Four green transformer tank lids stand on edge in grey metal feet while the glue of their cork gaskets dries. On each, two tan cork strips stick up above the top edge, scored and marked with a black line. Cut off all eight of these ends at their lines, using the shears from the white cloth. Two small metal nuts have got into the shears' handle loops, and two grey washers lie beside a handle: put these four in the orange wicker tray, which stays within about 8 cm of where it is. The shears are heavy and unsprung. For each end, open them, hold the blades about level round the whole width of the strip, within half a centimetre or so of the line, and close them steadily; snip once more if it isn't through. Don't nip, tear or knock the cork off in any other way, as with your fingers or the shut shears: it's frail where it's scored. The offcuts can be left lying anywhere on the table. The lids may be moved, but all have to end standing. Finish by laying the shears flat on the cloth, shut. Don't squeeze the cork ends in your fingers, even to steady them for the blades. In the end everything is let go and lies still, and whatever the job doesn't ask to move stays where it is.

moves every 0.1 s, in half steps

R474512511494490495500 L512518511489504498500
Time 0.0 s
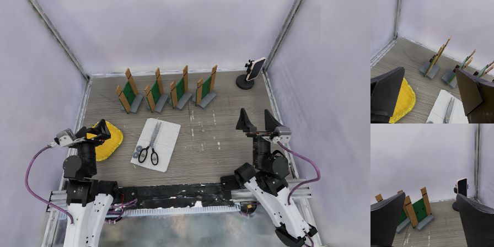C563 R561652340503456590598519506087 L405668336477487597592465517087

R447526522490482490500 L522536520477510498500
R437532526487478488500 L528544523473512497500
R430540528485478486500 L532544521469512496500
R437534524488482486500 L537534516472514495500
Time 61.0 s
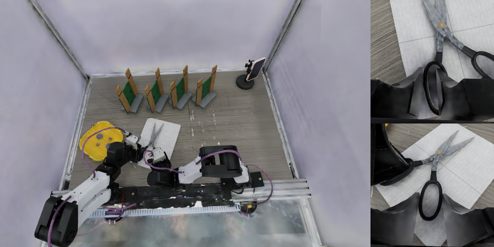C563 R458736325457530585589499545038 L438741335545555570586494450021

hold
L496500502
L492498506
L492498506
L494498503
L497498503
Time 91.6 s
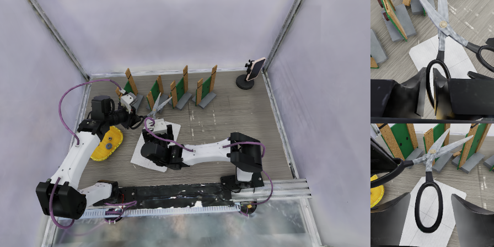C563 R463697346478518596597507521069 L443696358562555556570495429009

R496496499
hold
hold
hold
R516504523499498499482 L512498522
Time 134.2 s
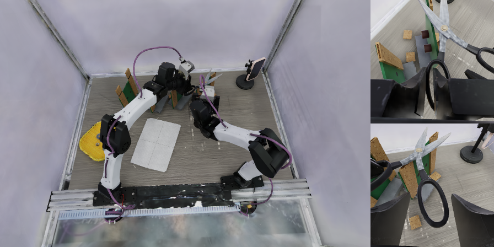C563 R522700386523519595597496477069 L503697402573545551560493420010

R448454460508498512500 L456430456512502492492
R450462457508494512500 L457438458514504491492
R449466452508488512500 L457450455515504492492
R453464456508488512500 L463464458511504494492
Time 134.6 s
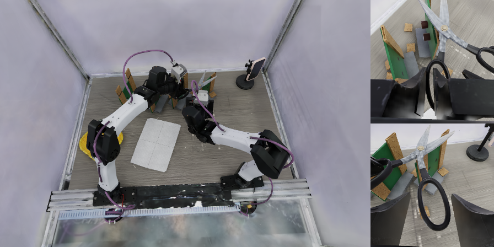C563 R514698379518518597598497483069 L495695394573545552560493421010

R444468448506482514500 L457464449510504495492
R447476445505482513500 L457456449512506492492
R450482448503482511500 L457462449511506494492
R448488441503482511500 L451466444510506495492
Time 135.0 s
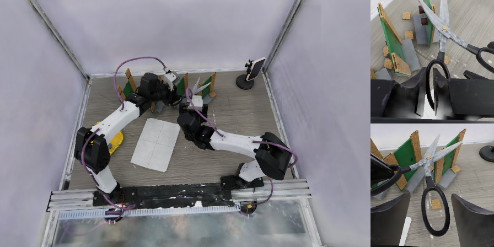C563 R505695372507517598600500493069 L487695386573545551560493421010

R455494439502484510500 L453466445511504494492
R455498437500486508500 L450476440508504497492
R445494436500486508500 L444482437506504497492
R438490440500488508500 L441482440506502497492
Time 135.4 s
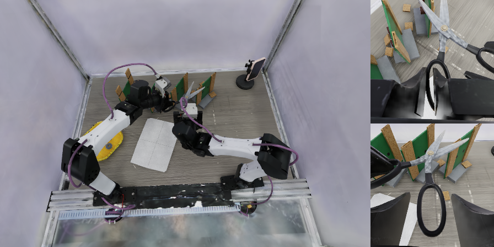C563 R498697363498518598600501502069 L479694377573545553561493421010

R431486442502488507500 L435488440
R442482460502492507500 L452490455504502498492
R438480464502492510500 L452490458504500498492
R434478466502492510500 L447494457501498501492
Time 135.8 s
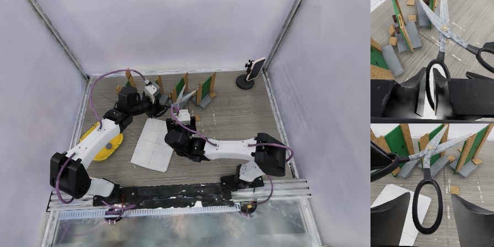C563 R489697356492518598600500508069 L469693370571543555563494423010

R418474459502490510500 L434504444499498501492
R431476466502490510500 L447502457
R434478469500490508500 L446502455497498500492
R434478471500490508500 L444506454496498502492
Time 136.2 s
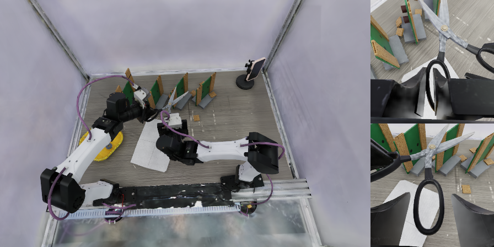C563 R480696352486518597599501514070 L460691364569542560567496426010

R418474465499486510500 L431516445492496503492
R431478469500488508500 L449514455492498503492
R432482467500488508500 L449512455492500503492
R427482467499486507500 L449516452492500500492
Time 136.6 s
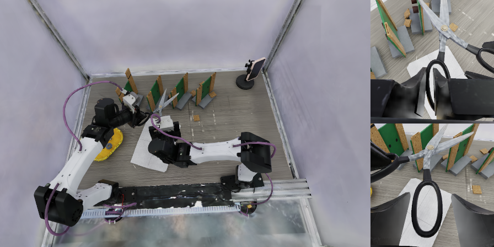C563 R471695348481518596598502520069 L450690359565542564571497430010

R412480462499484510500 L436522443489498500492
R402480458497480509500 L426522439490496502492
R402482456499478507500 L428516439490498502492
R404482457499478507500 L438518440490500502492
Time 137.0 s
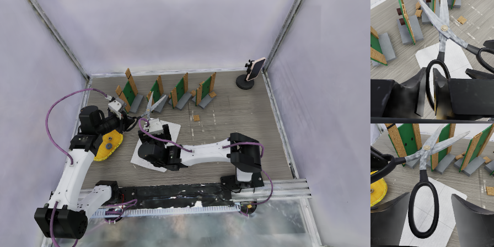C563 R459695344474518595597502526069 L436689352559541570577499436010

R404484457497478506500 L437522442489500500492
R402482456496478507500 L438526440487498499492
R411480461497480509500 L448526447487500496492
R411486461497482506500 L447526451487500496492
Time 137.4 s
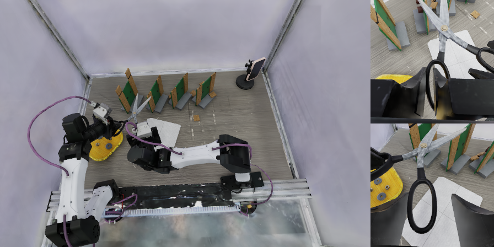C563 R447694340468518593595503532069 L422688347550541576583502444010

R411492461497482503500 L449526452487500496492
R419490466496484504500 L462526459487504493492
R421494470497486503500 L458524463490498493492
R425496474497488503500 L462516470491498492492
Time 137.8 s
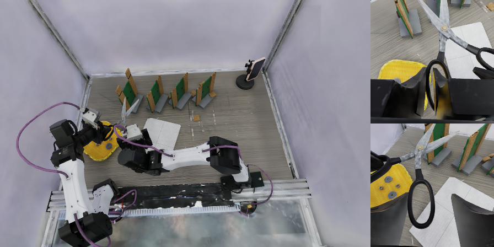C563 R437695338465518592593504535069 L411691343542544580588504452010

R421496476497488503500 L459512473493496490492
R438498475497488503500 L477510481494500489492
R448500479497490503500 L488512486494502486492
R453496483497490503500 L495512490494504483492
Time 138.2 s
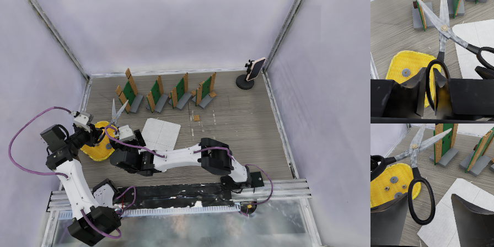C563 R430697337463518591593504537070 L402691341533544583591507460010

R448492485499492504500 L495514490492504482492
R451496488497492503500 L493518490489502482492
R460498487497492503500 L500520492489504482492
R468496487497492503500 L510518493491506481492
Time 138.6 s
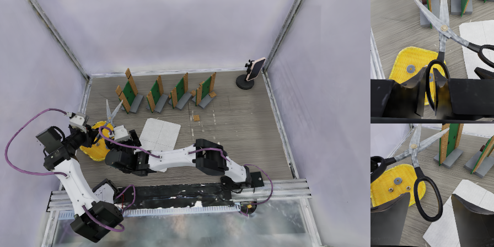C563 R425698338463518591593504537069 L397692341528545585593508465010

R470492488497492503500 L511516494492506479492
R467490489499492504500 L511516494491506478492
R464490491497494506500 L508520494491506478492
R464494491497494506500 L507522493491506478492
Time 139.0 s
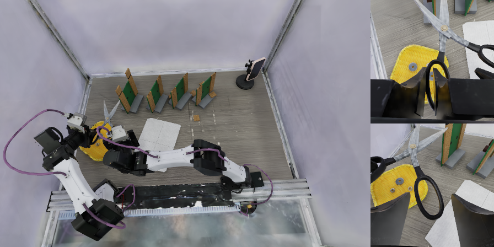C563 R423698338463518591593504537069 L395693340526545586594507468010

R468494490497494506500 L514518494492506479492
R475492488499492504500 L520516494492508479492
R480490487499492504500 L527514495493512478492
R483488487497492506500 L527514495493512478492
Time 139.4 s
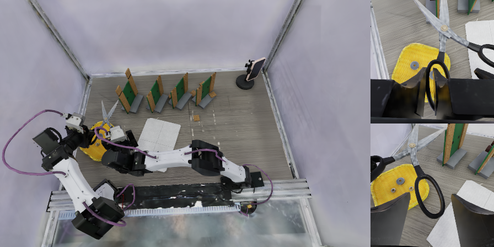C563 R422699338462518591593504538069 L393693340524545586595508469010

R483488487497494506500 L527514495493512478492
R483488487497494506500 L528516496492512479492
R484486488497494506500 L527514495492510479492
R488490492499496504500 L524508495495508485492
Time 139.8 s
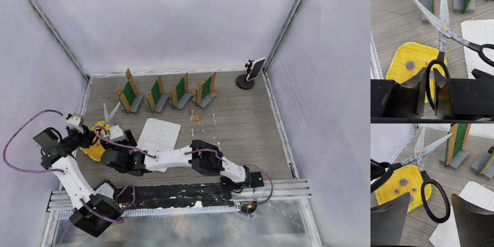C563 R420697337461518590592506539069 L395695340529546584594501467010

R493498496 L518500495498506490492
R497502497 L513496498500504494492
R497502497 L507496498
L503496500
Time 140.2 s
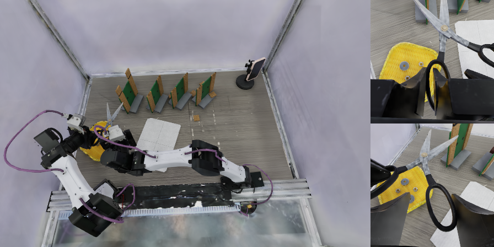C563 R420697337460518590592506540070 L397696339533545583593497465010

L500496500
L499496501
L499496501
L499496501
L497496503
L497496503
L497496503
L496496502
L496496502
L496496502
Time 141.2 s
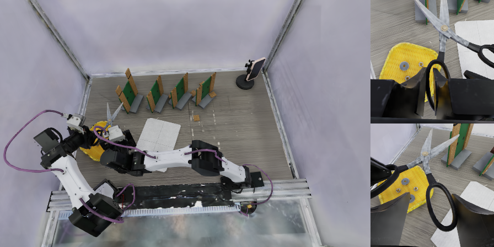C563 R420697337460518590591506540070 L397695339533545583593497464010

hold
hold
hold
hold
R505498530500502500482 L494496530501496499492
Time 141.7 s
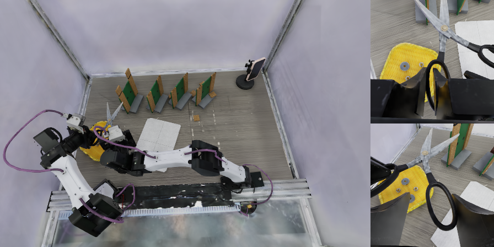C563 R420697337460518590591506540068 L396695340533545583593497465010

R509496558499504501482 L491492560503490500492
R510494575499506501486 L486488577504488501492
R513496594 L486490585503486503492
R514498597 L483494583503484503492
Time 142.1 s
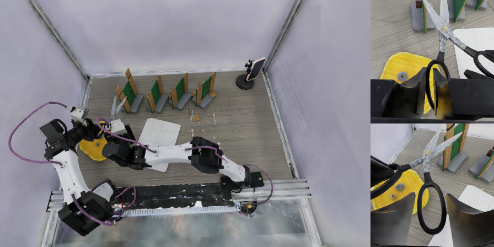C563 R421697346462519591593507537052 L399695349536544582592494462010

R510500583 L482492576503486506492
R507504566 L484492567505488507492
R506508552501496499500 L481488559506488508492
R506512544 L481486550506488508492
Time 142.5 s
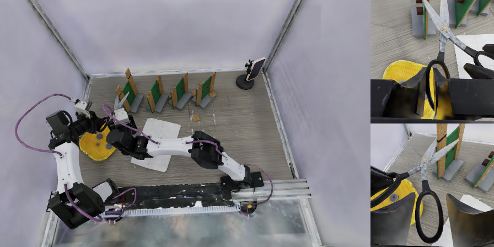C563 R422696356463518591593509536052 L401696357538545581592491462010

R507516539 L482486546505488510492
R508520535500498494500 L483486539505488510492
R508522527500498494500 L480486530506488511492
R508524524500500492500 L481488526507490510492
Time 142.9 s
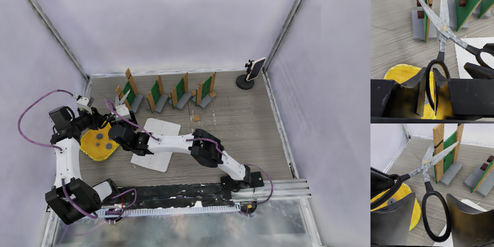C563 R423696359463517591593509536052 L401697361537546581592491463010

R507522522500500494500 L481488526507490510492
R509520525 L484488529507492510492
R511516529 L486488530506492508492
R511512529 L485486527506492508492
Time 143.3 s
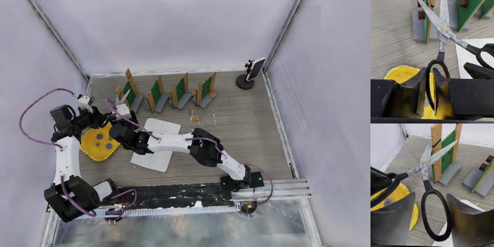C563 R423697362464518592593508535052 L401697363537546580592490463010

R508510521 L487484523507492510492
R505512515 L487484517507492510492
R503512511 L485484516507492510492
R505512510 L486484515509494508492
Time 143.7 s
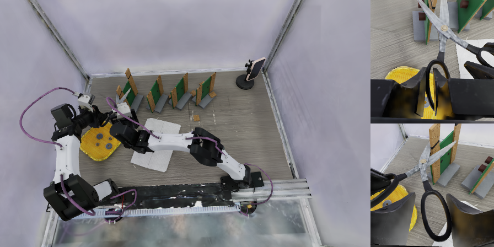C563 R424697363464518592593508535052 L401697363537547580592490463010

R505512510 L486484515509494508492
R505512510 L485486513509494508492
R505512510 L488488510507494507492
R506510508 L489490506503494506492
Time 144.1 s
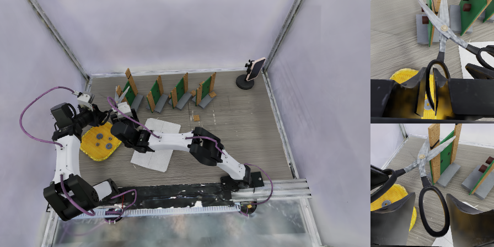C563 R424698364464518591593507536052 L400696365535545582593494464010

R504506504 L492494503
L496496499
hold
R500496497
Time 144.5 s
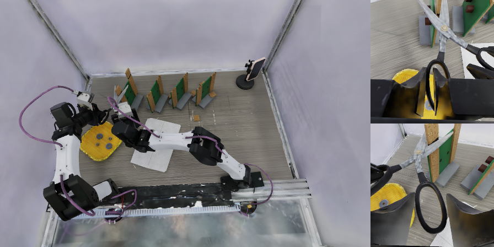C563 R424699364464518591593506536052 L399695366533545583594495465010

R500496497
R501496499
R501496499
R501496499
R501494499
R500494500
R500494497
R490496488497502506500
R479496475495502509500
R472496474493502510500
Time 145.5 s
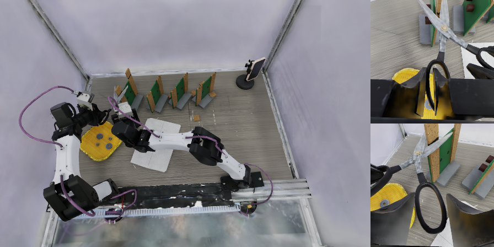C563 R424699364463519591593508536052 L399696365533546583594495466010

R467496477495504512500
R467502480496504507500
R471508484
R475508488
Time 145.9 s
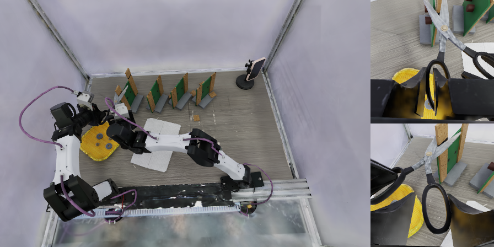C563 R419698362463518591593512535052 L399695365532546583594495466010

R475504488
R475504485
R470496480
R462490476499496507500
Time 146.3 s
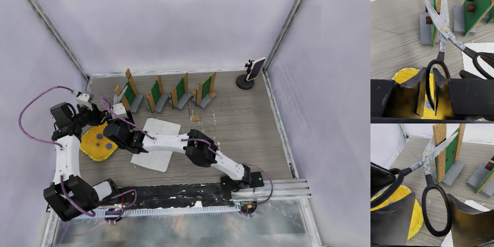C563 R419698362467519592594509532052 L399695365532546583594495466010

R464490474499494507500
R467490477497494509500
R469490477497492509500
R471490478496492510500
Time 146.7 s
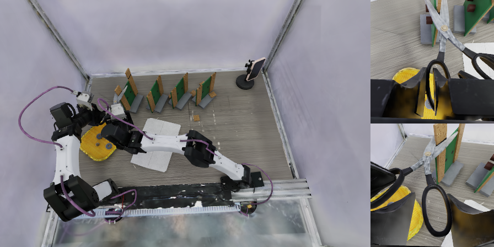C563 R418698362468519593595508531052 L399695365532546583594496466010

R471490478498492511500
R471490478498492511500
R471490478498492511500
R472490480498492511500
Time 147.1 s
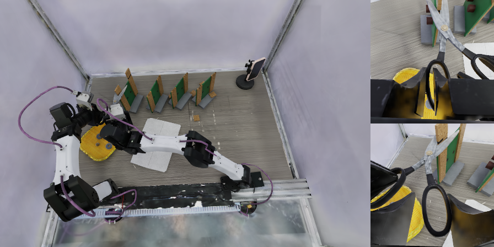C563 R416697361467519592594510532052 L399695365532545583594496466010

R478490482499492510500 L504502501
R493500493 L504508501
R506506508 L503506503
R510508512501504496500 L503504503
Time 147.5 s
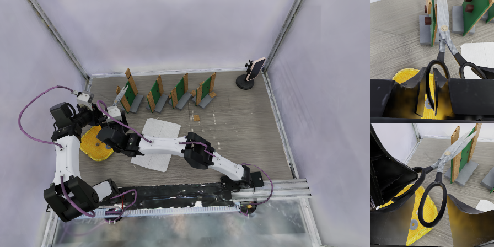C563 R412695357460517590591517537052 L400695365533546583594496465010

R519512518501506493500 L499504501
R522514518501508490500 L497504503
R519514515501506490500 L497504503
R517512511501506490500 L497504503
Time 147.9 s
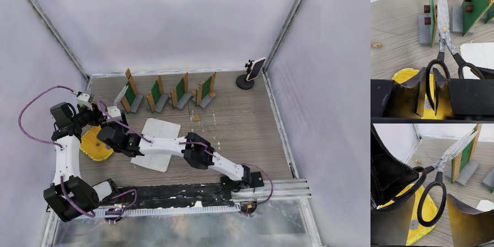C563 R412695357460517590591517537052 L400695365533546583594495466010

R516510509500506492500 L497504503
R516508509501506493500 L496504502
R513506509500504494500
R509502508
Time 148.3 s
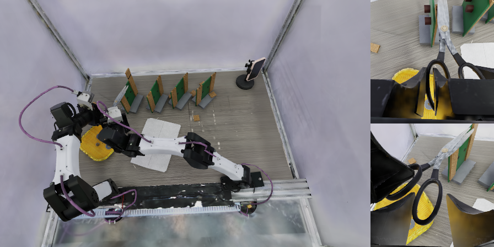C563 R413697357462519591592514536052 L400695365533546583594495466010

R506496505
R501492501
R499492499
R499490499
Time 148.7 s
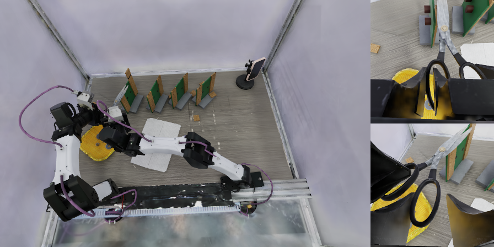C563 R414698358463519591593513535052 L400695365533545583594495465010

R499490499
R499490499
R499490499
R499492499
R499492499
R499492499
R513488509506498497500 L504498501
R530484520508498491500 L507494504
R545482528508496491500 L510488507
R554470533507496495500 L510484510501500501492
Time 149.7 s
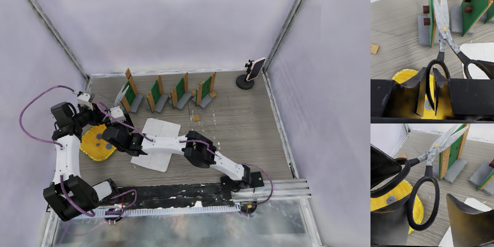C563 R419701360465520591594504535052 L401695365534545582593495464010

R551456548503496503500 L511478521
R545452555503494506500 L508472532
R531458564502492510500 L506468555503494500492
R520470570502490507500 L506466573504492501492
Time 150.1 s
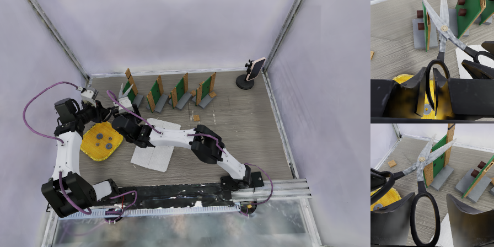C563 R427696370466519592594504534052 L404694370537546581592494461010

R511482576502490507500 L503474588504490501492
R507490575502490507500 L501480591504488504492
R502492559502490507500 L496480578504488504492
R498498550502490507500 L491482568507486504492
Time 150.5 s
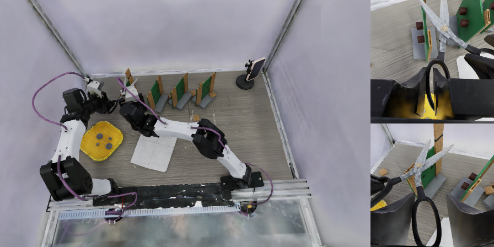C563 R432695383467519592594504533052 L408696381539547579591492460010

R493506540500492506500 L488480557507486504492
R490512532500492506500 L489478553509488505492
R488516530500492503500 L490476548509488505492
R487518526500492503500 L489472544510490504492
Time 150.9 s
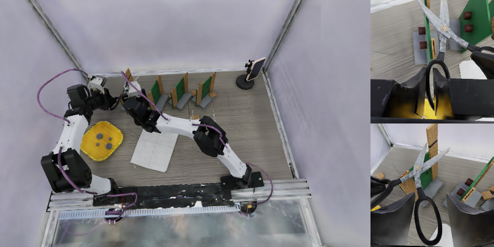C563 R434694388466519592594505533052 L408698386538548579592492461010

R484520520500492503500 L487470534510490504492
R482522516500494503500 L487470532510490504492
R482522516500494503500 L487470532510490504492
R484524518 L489472533510490504492
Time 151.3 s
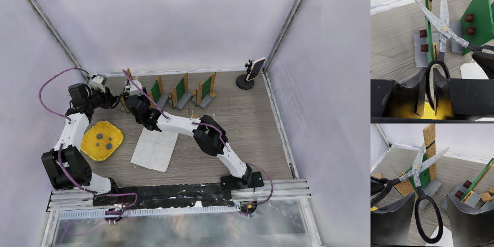C563 R434695390466519592594505534052 L408698388538547580592492461010

R484522520 L490472534509490505492
R485520522 L490472534509490505492
R482518516 L490472529509490505492
R481516509500494503500 L488472522507490504492
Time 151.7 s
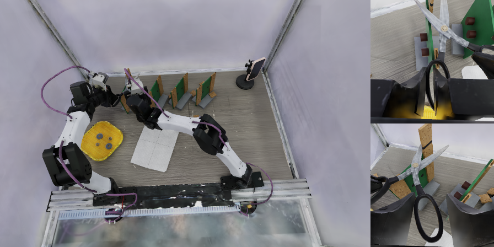C563 R435697392467519592594504533052 L409699391537547580592493461010

R479514505500494503500 L487472517507490504492
R477512504500494503500 L487472517507490504492
R477512504499494504500 L488472516507490504492
R477514504500494503500 L487472517507490504492
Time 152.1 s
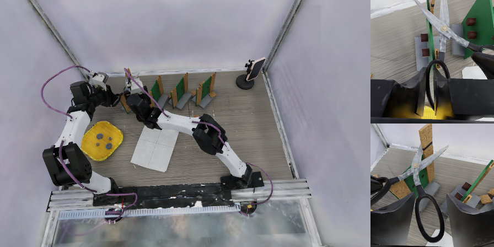C563 R434696393466519592594505533052 L408698391536547581592493462010

R482516502 L486474515507492504492
R489510500 L490480510506494503492
R494500500 L495488506504496501492
R497490500 L499496501
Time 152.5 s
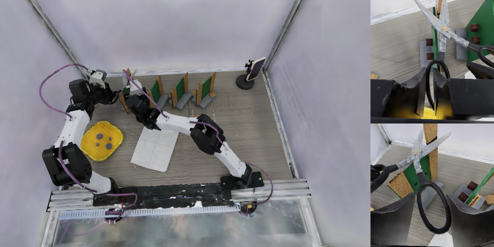C563 R432699393464519591593505536052 L407695393533545583594495465010

R500490500
R501492501
R501494501
R503494500
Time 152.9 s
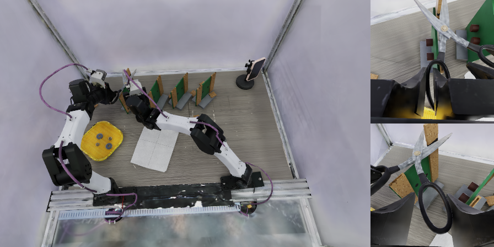C563 R432699393464519591593506536052 L407695393533545583594495466010

R503494500
R503496500
R503496500
R503496500
R494496489497502506500
R484496477493504510500
R473496470493504510500
R466498469493504510500
R471512470493502505500
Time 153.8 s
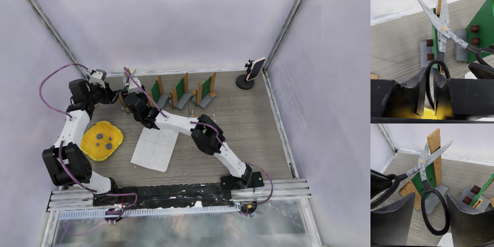C563 R430693392463516592593512535052 L407695393533545583594495466010

R472532471493502499500
R477542478491502495500
R474540481493504493500
R471536478493502493500
